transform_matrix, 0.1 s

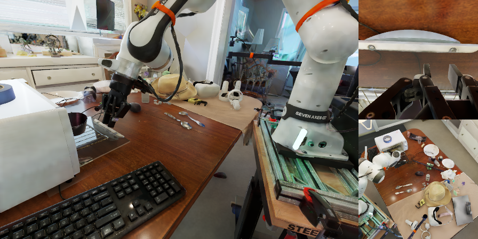R 629 202 77, 17 40 -90, -94 35 -2, 31. Camera 248 651 356, 25 -87 -42, -95 -31 8
matrix: -0.310 -0.935 0.170 0.629 -0.844 0.353 0.404 0.202 -0.438 -0.019 -0.899 0.077; gripper: 0.031

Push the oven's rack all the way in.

matrix: -0.323 -0.929 0.181 0.644 -0.817 0.370 0.441 0.209 -0.477 -0.005 -0.879 0.068
